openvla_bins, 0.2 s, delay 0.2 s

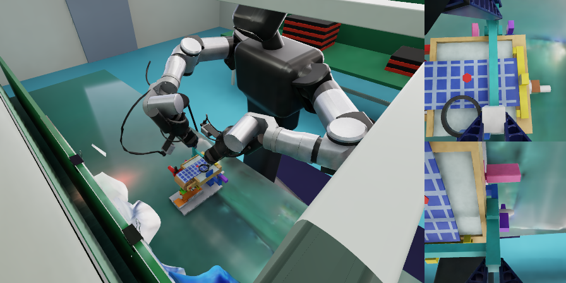R -78 20 975, 26 54 80, -67 -50 56, 12. L -6 72 911, -38 33 86, 75 -43 50, 19. Camera 871, 0 -76 -65

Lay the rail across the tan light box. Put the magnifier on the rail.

128 128 128 128 128 128 0 125 126 130 128 128 128 0
